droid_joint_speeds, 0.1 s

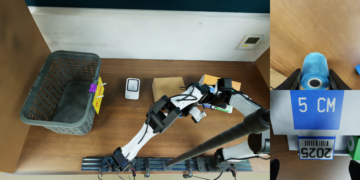R joints -4 89 53 -32 5 13, 344 -285 97, 39 -11 -92, -27 -96 0, 89. L joints -54 133 115 -72 -1 81, 276 -105 76, 0 1 -100, -73 69 1, 35. Camera -119 211 940, 54 -3 -84, 0 -100 4

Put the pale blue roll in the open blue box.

[0.00, 0.00, 0.00, 0.00, 0.00, 0.00, 0.11, 0.00, -0.02, -0.02, 0.01, 0.00, 0.00, 0.72]
